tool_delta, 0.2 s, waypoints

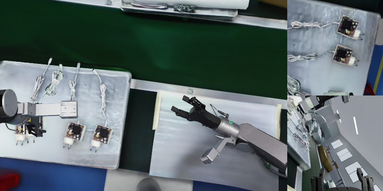R 120 822 148, -87 -22 43, 37 -89 28, 70. L -316 802 93, 0 100 0, 8 0 -100, 59. Camera 981, 0 98 21, 100 0 0

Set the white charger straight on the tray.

R500500500500500500501 L496498507500500492460
